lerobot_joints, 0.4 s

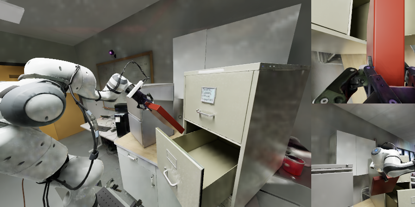R joints 26 -29 -11 -127 -56 100 -26, 472 -96 535, 30 -69 -65, -66 34 -66, 41. Camera -89 -497 730, 81 54 -23, 54 -84 -5
{"j1.pos": 25.7, "j2.pos": -28.7, "j3.pos": -11.0, "j4.pos": -126.5, "j5.pos": -55.9, "j6.pos": 100.2, "j7.pos": -26.4, "grip.pos": 47}

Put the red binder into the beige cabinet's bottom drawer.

{"j1.pos": 24.8, "j2.pos": -26.7, "j3.pos": -15.8, "j4.pos": -116.9, "j5.pos": -50.3, "j6.pos": 93.9, "j7.pos": -40.8, "grip.pos": 1}
